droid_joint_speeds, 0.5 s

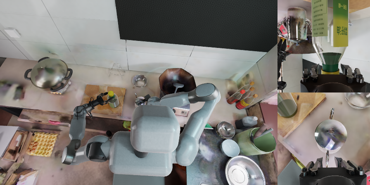R joints 48 62 -103 117 137 -18 37, 406 -22 135, 26 21 -94, 62 -79 0, 34. L joints 67 -47 -34 -80 139 12 -65, 481 273 205, 57 -82 -4, 82 57 0, 61. Camera -96 8 1368, 47 2 -88, 5 -100 0

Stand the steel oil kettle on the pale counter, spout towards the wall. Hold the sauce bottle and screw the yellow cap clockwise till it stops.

[-0.09, 0.06, -0.03, -0.08, -0.06, 0.05, -0.03, 0.62, -0.03, 0.12, 0.04, -0.06, 0.08, -0.15, 0.02, 0.31]
